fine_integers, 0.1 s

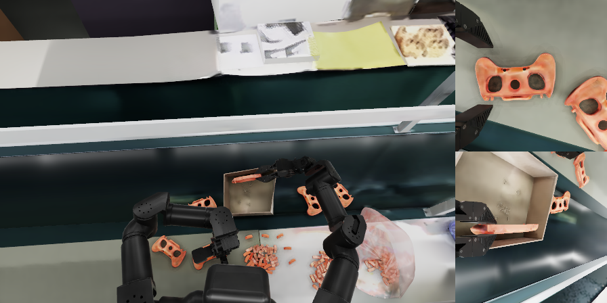R 576 -107 76, -1 70 -71, 96 20 18, 18. L 236 49 13, 0 1 -100, 93 38 0, 98. Camera 61 22 1287, 46 2 -89, 7 -100 1
57594,-10693,7596,-15300,-20230,-8230,1830,23559,4879,1319,-17460,-26039,-139,9756

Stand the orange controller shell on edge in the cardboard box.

58139,-10582,7517,-15349,-20202,-8101,0,23529,4778,813,-17405,-26058,-70,9768
